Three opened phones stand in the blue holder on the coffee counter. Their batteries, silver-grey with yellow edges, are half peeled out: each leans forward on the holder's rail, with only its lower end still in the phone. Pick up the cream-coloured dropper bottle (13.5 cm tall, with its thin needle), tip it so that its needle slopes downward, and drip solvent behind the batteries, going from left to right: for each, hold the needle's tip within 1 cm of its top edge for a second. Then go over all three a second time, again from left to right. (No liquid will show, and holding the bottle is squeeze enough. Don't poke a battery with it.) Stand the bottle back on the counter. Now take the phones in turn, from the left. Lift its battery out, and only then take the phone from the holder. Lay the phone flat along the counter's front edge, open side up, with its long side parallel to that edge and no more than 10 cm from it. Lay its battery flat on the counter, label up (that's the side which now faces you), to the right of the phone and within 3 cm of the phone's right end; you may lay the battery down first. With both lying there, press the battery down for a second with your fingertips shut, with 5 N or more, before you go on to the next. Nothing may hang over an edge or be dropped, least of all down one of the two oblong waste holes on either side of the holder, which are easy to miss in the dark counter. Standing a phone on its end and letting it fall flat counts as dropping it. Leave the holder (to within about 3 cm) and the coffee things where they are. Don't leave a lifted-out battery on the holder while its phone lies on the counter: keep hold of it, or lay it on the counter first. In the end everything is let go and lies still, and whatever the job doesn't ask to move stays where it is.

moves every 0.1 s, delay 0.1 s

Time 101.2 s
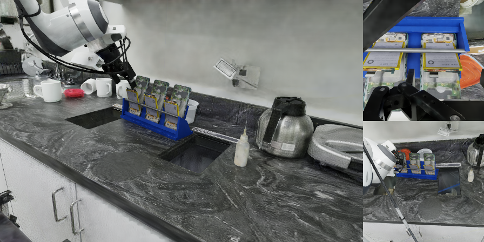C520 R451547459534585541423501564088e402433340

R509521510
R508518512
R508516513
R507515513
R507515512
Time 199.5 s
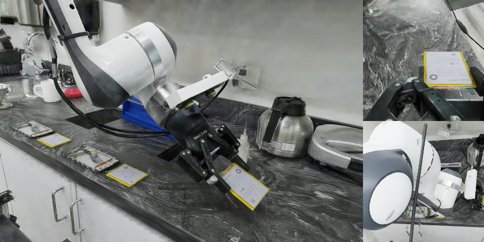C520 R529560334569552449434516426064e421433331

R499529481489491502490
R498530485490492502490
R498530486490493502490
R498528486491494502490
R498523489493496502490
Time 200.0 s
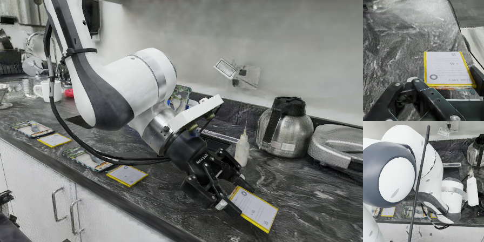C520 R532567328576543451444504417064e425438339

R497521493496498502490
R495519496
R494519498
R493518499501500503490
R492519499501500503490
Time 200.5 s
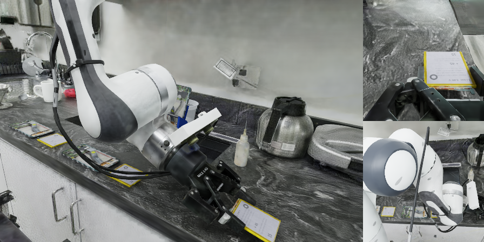C520 R533571326577540451446500416064e428442345

R492520498501500503490
R491518498501500504490
R491515498501501504490
R492513498502501504490
R491511498502501504490
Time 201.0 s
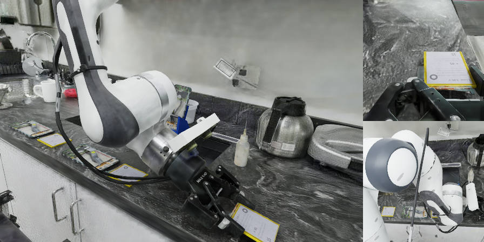C520 R533574326578539451447500415064e429444348

R491511498502501504490
R490511497502501504490
R491510497502501504490
R492508497501501503490
R494505498
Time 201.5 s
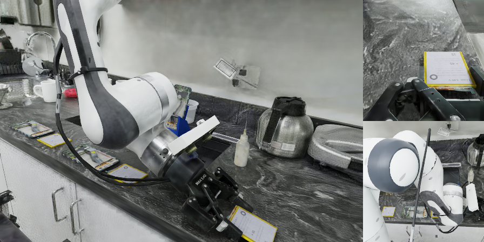C520 R532576326577541451446500416064e430445348

R496502499
R497500500
hold
hold
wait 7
R500498500500500500524
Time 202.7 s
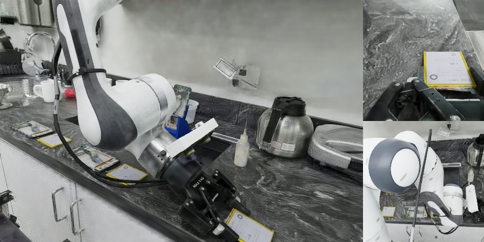C520 R531577325576542451446500416064e430445348

R500498500500500500524
R500498500500500500524
R499498500500500500518
R499498499500500501510
R499497499
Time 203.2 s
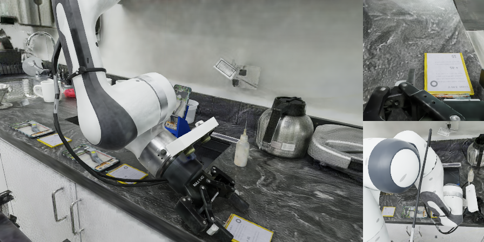C520 R531576326576542451446500416087e430444347

R492477504
R484457509
R477439514
R471428515
R475446509
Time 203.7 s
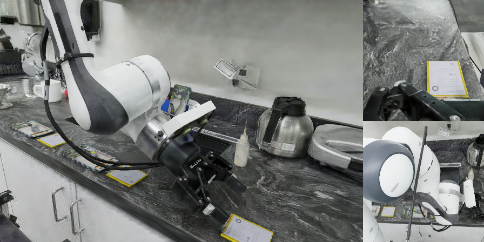C520 R528566329576542451446500416088e424438339

R482466502
R490484496
R496493494
R500496496
R502496498497500499500
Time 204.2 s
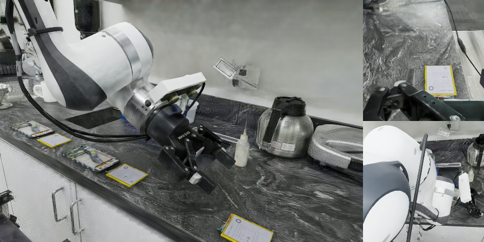C520 R522556331576544452446501416088e417430323

R503496499
R503497500
R502498500
R502499501
R502499501
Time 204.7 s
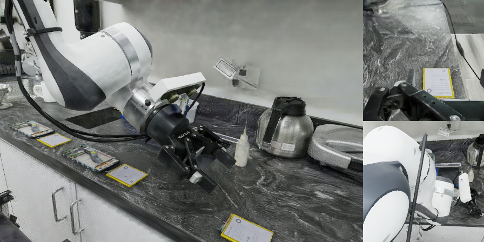C520 R522555330576542451446499416088e417430323

R502499501
R502499501
R502500501
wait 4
R497497512507505501500
R494494524514509502500
R492490536519512503500
R491487543522512503500
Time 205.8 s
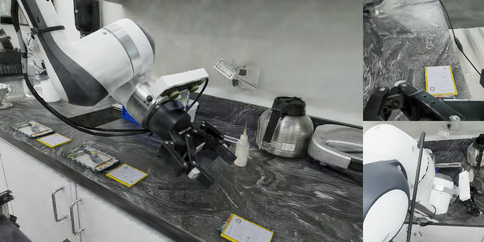C520 R522554333572546449441504420088e416430323

R491486544523512504500
R490486542524512504500
R490486541524513504500
R489486541523513504500
R489487542523513503500
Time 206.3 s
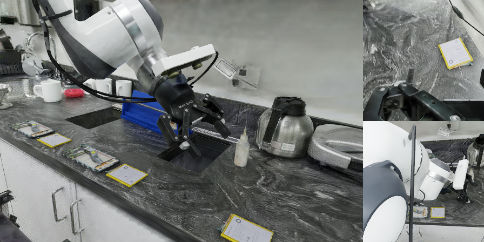C520 R519549349561563452426522436088e414429320

R489487542523513503500
R489488542523513503500
R489489542523514502500
R489490542523514502500
R488491542523515502500
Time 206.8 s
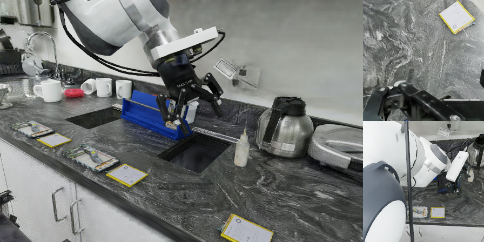C520 R515545365550578463416533458088e412428318

R487492542524516502500
R487492542524516501500
R487493542523516501500
R486493542523517502500
R485494542523517502500
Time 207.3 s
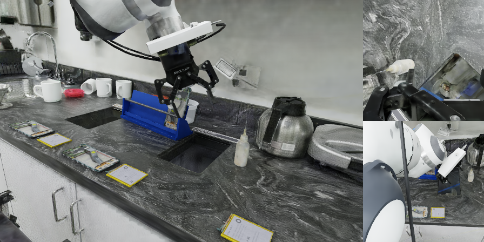C520 R510542380541589479409538485088e412428318

R486495542523517502500
R485496541522517502500
R485496541522517503500
R485496541522517503500
R485497542522517503500
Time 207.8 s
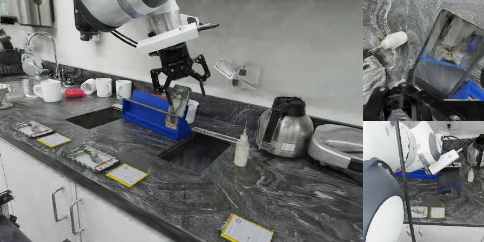C520 R505540397534594499407534513088e411428318

R485498541522517503500
R484500541522517503500
R483502540522517504500
R483504540522517504500
R485505537520517504500
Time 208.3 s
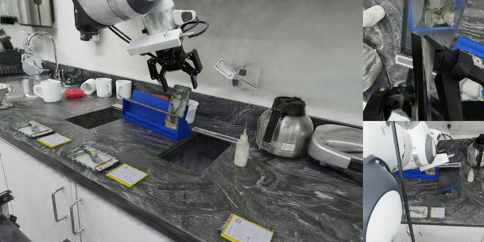C520 R500537413532592520411523539088e411428319

R487506533518515503500
R489507528515513503500
R492508518510509502500
R493508514508508502500
R494507513507507502500
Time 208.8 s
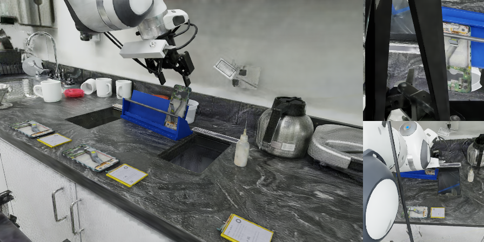C520 R496536424534588534417510555088e410429322

R494507512507507502500
R493507512506506502500
R493508511505506502500
R494508510505506502500
R494508510505505501500
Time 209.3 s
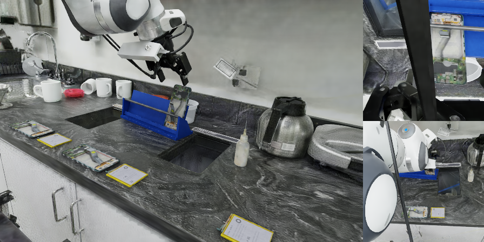C520 R495535429534585539420504560088e410429324

R495509509505505501500
R495510506503504501500
R496510503502503501500
R496509502
R497509501
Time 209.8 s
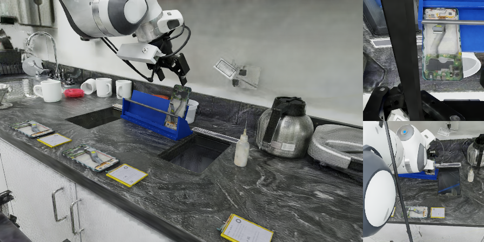C520 R494535431535584542422501563088e410429326

R496509501
R497508500
R499506500
R501502499
R502500499
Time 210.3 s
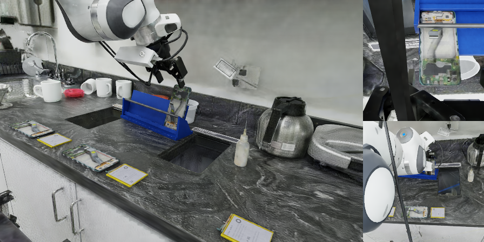C520 R493537431535584542423500564088e410429327

R502499499
R501498499
hold
hold
hold
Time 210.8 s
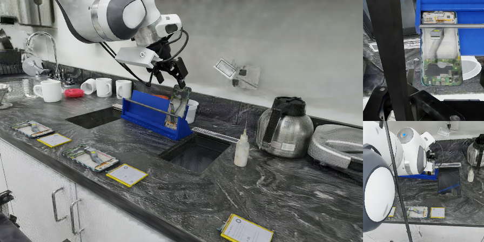C520 R493537431535584542424500564088e410430327

R504509505
R508518509
R511525512
R512522511
R513520512
R513517511
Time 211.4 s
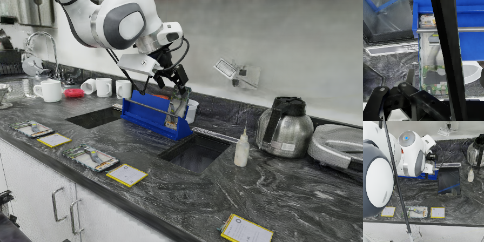C520 R494543433535584542424499565088e411431333

R512514511
R511513510
R510511509
R509511508
R508510508
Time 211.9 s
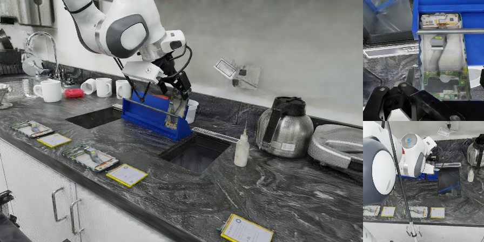C520 R497548435535584542424499565088e413434338

R508510508
R507509507
R507507505
R506504504
R505503503
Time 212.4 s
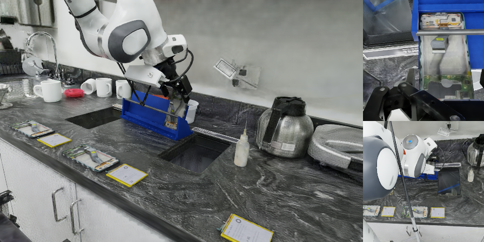C520 R498550437535584542424499565088e415435341

R504502503
R503502503
R503502503
R502502502
R501501501
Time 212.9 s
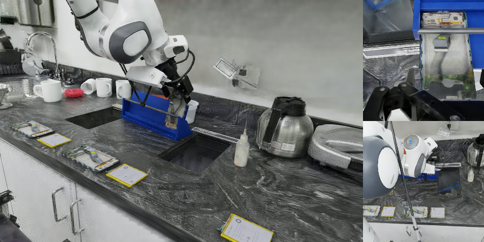C520 R499551437535584542423500564088e415436342

hold
hold
hold
R499499500500500501460
R499499500499500501460
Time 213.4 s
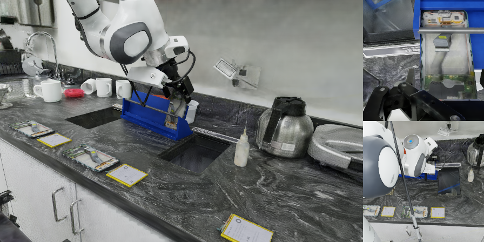C520 R499551438535584542423500564087e415436342

R499499500499500501460
R499500499499500501460
R499500499499500501460
R499500499499500501460
R499500499499500501460
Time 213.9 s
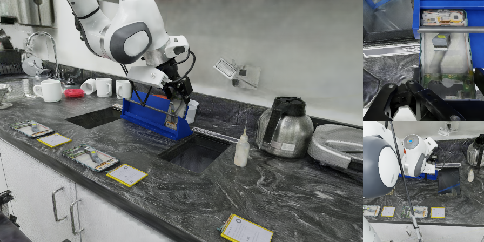C520 R499551438535584542423500564075e415436342

hold
hold
hold
hold
R498493498501500499490
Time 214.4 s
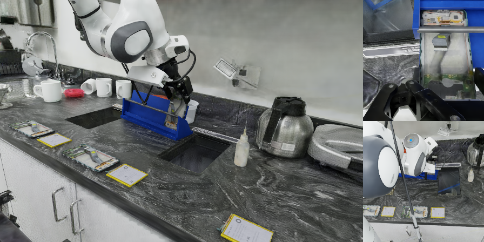C520 R499551438535584541423500564075e415436342

R498485497
R498470497503500497490
R497456497505501496490
R497447496506501496490
R495444493507501497490
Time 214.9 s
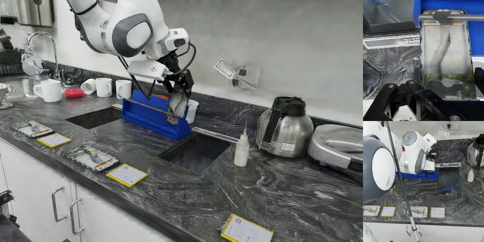C520 R500544439538582543423502564075e413434340

R494459492505500499490
R492476492504500500490
R491489494
R491496497
R493497498
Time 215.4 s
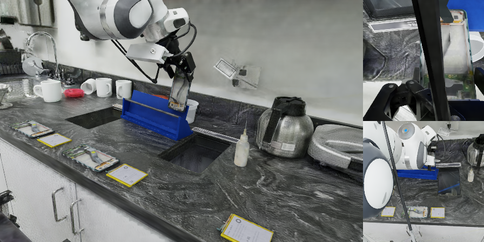C520 R501532437540580546424502564074e411431332

R494496499
R496495499
R497495499
R498496500
hold
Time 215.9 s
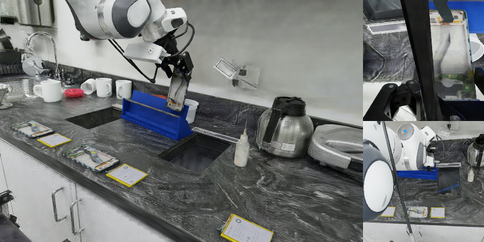C520 R499532437539579546423500564074e411431331

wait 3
R502501501
R502501501
R502501501
R502501501
R502501501
R502501501
R493499489496497499490
R484496477492493499490
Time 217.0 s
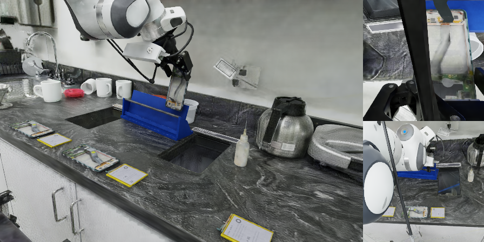C520 R499531437540579547423501564074e410430329

R475494465489490499490
R476492468491493501490
R478495461489490501490
R482501455485487500490
R487503463487489500490
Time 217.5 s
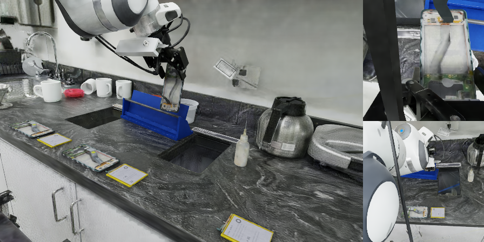C520 R493531428537583541417510555074e410428320

R492507461486486499490
R496512459483483498490
R500516454480481497490
R501517452479480497490
R501516452479479497490
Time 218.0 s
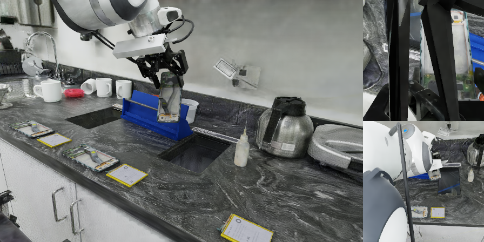C520 R492536415533590530409521536074e410427312

R501516451479479498490
R502516451479479498490
R502515451479479497490
R503515451479479497490
R503515451479479497490
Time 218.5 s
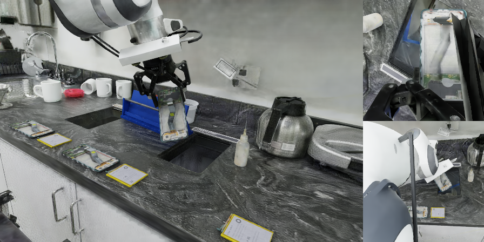C520 R494544398531594513405530506074e410427309

R503515451479479498490
R503515451479479498490
R504515451479479498490
R504514452479479497490
R505514452479480497490
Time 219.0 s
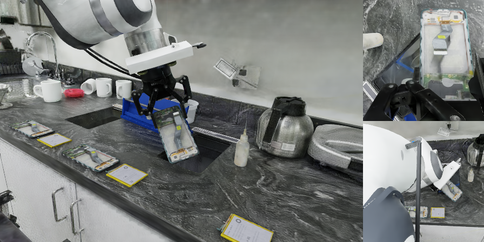C520 R495552381533594495409531473074e411427308

R505515452479480497490
R506515452479480497490
R507516452479480497490
R508517452478480497490
R508517452478480497490
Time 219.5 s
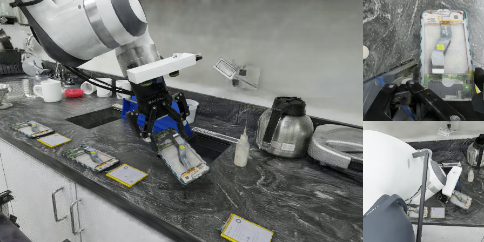C520 R496559365540590481421524444074e411427308

R508520455477481497490
R508522460478481497490
R508517471483486498490
R508518478485488498490
R509517483487489498490
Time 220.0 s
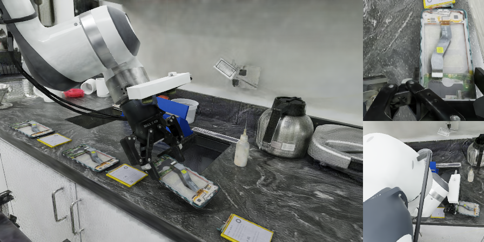C520 R497567351549582470436510424074e412428312

R508517485488490498490
R507517487490492498490
R506513491494495498490
R506511495497497499490
R506509498
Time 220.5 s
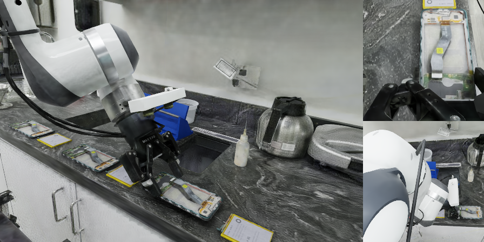C520 R497573346553577465446500416074e415429320

R507508499
R508507499
R509508500
R509508500
R510506500
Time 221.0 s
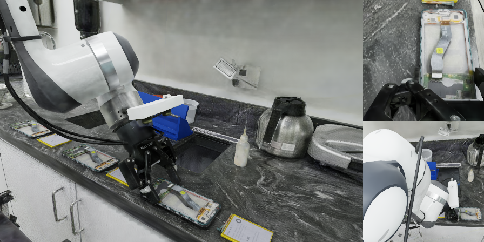C520 R496577346553578466447499415074e416430324

R510503500
R509500500
R509499500
R508499500
R508499500
